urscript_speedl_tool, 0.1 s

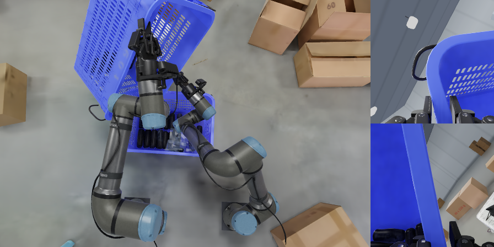R -71 983 571, -62 -17 76, 38 79 48, 22. L -130 526 466, -7 -34 94, 48 81 33, 25. Camera 1549, -1 96 27, 100 1 0

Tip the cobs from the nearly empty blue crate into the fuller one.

speedl(in_tool([-0.009, -0.032, 0.017, 0.22, 0.12, -0.01]), a=5) # right
rq_move(255) # right
speedl(in_tool([0.058, -0.018, -0.087, 0.14, 0.13, 0.14]), a=5) # left
rq_move(254) # left
